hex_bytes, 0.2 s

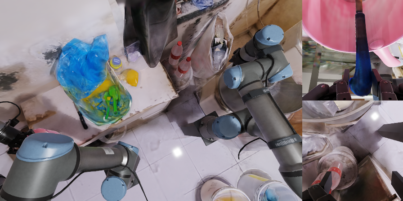R 417 803 327, 1 100 -1, -29 -1 -96, 88. L -566 817 -85, 55 67 -50, 68 -1 73, 36. Camera 1224, 0 98 19, 100 0 0

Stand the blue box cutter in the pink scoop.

5708C982481180349B0028697FF85F800800800F10
